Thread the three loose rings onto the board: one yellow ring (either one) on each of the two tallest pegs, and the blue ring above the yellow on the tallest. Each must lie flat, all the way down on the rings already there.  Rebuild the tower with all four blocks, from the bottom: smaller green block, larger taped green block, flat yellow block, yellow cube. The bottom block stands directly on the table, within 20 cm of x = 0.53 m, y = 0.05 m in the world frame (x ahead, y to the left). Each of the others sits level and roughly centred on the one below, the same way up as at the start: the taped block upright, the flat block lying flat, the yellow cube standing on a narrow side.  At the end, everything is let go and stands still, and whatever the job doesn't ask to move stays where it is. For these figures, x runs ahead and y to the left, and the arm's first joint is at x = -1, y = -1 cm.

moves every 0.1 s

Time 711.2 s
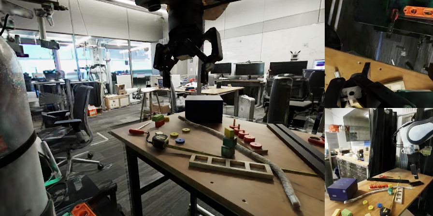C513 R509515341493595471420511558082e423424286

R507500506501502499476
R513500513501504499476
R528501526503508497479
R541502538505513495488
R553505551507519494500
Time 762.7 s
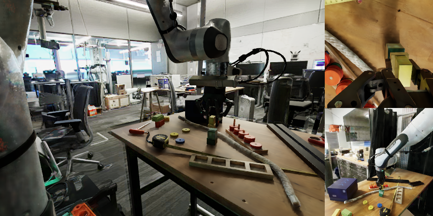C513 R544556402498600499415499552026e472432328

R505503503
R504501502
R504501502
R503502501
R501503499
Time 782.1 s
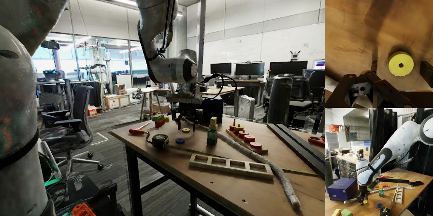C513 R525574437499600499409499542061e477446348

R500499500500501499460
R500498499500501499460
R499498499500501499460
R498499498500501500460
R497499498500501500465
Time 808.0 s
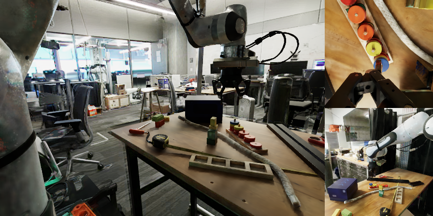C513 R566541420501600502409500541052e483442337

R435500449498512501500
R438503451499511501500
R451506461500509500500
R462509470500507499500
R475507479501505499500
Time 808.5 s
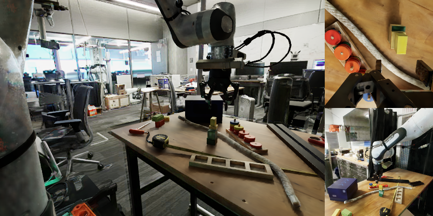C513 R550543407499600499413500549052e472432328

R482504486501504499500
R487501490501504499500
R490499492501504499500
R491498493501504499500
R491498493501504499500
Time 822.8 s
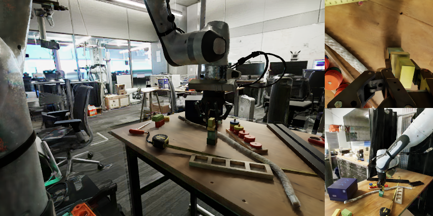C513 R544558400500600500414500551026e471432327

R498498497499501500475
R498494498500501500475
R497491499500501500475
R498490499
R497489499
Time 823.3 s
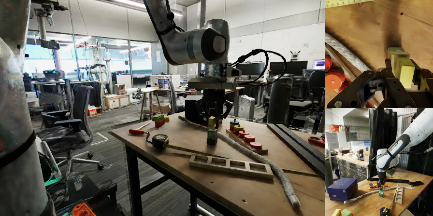C513 R544557400501600500415500552026e471431327

R498492500
R498495501
R499498502
R500500504
R500501504
R501503505
R501503505
R501504505
R501504505
R501504505
R501504505
R501504505
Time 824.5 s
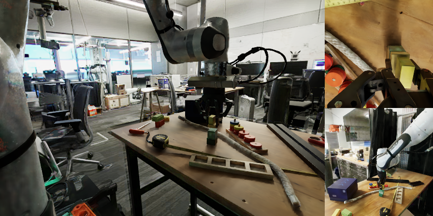C513 R544556400501600501415501552026e470431326

R501504505
R502502505
R503501504
R503500502
R502499501
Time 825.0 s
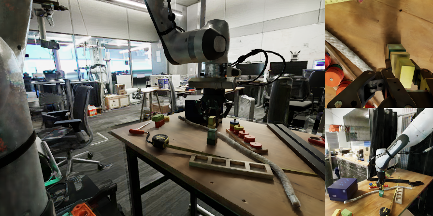C513 R544557402500600500415500552026e471432328

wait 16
R499500500
hold
R500501500
R500502501
R500502501
R500503501
R500503501
R500504501
R500505501
R500505501
R501505501
R501504501
R502504501
R502504501
R502504502
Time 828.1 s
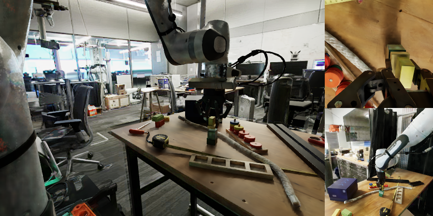C513 R544557402500600499415500552026e472432328

R502503502
R502502502
R502501502
R502500501
hold
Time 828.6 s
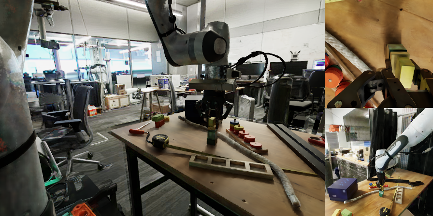C513 R545558402500600500415500552026e472432328

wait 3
R501500500
R501501500
hold
R501501501500500500525
R501501501500500500525
R501500501500500500525
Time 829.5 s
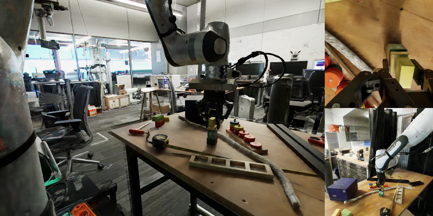C513 R545558402500600500415500552038e472432328

R501499501500500500517
R501491501500500500509
R501484501
R500470500500500500532
R498458498499500501532
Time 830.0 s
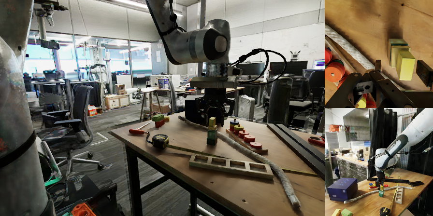C513 R546555403501600501415500552058e471432328

R494446495499499501529
R492439494499499501521
R486443489499499502512
R481450485
R479463484
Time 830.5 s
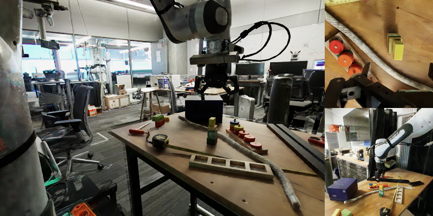C513 R546539402502600500415501552083e466428323

R479473484
R481484487
R483492489
R485496491
R486497492
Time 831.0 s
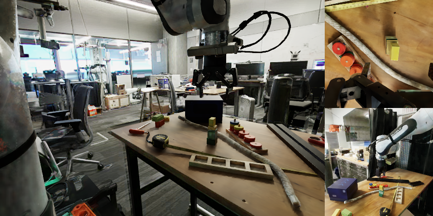C513 R544533400501600500415501553083e462426320

R487497492
R489496494
R492496495
R496497497
R499499499
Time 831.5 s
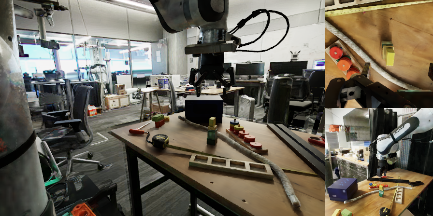C513 R541532398500600500414500551083e460425319

hold
R502501501
R502501501
R502501501
R502501501
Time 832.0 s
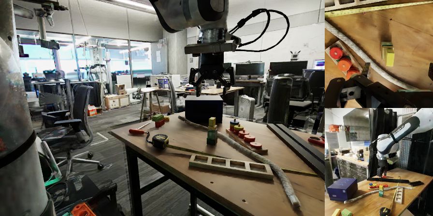C513 R540532398499600500414500551083e460425318

R502501502
R501501502
R501501502
R501501502
R502501502
R502501502
R502501502
R502501502
R502500502
R502499502
R502499502
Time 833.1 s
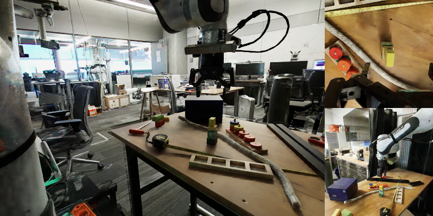C513 R541532398499600500414500551083e460425319

hold
hold
hold
hold
hold
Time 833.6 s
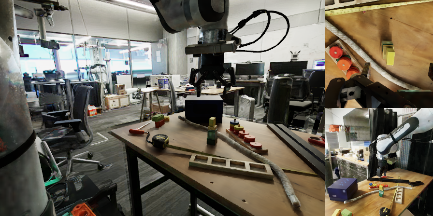C513 R541532399499600500414500551083e460425319

hold
hold
hold
hold
hold
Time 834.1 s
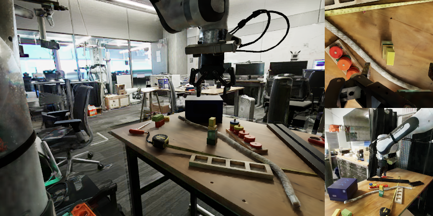C513 R541532399499600500414500551083e460425319

hold
hold
hold
hold
hold
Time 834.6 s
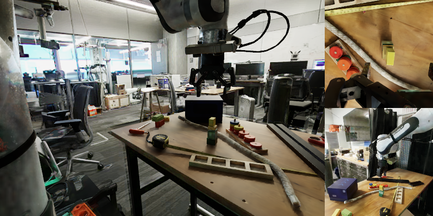C513 R541532399499600500414500551083e460425319

done
